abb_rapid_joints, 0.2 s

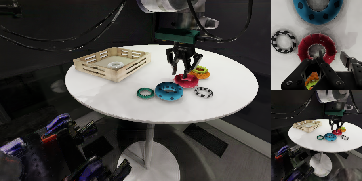R joints -1 26 -5 -110 3 137 -7, 626 -62 32, 0 2 -100, -1 100 2, 45. Camera 163 -321 262, 56 65 -52, 75 -67 -2
MoveAbsJ [-1.0,26.4,-5.2,-110.2,2.5,137.5,-7.2], vmax, fine, tool0;
g_MoveTo 44.7;

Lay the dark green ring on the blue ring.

MoveAbsJ [0.9,13.9,-5.8,-122.4,0.6,137.3,-4.8], vmax, fine, tool0;
g_MoveTo 28.4;
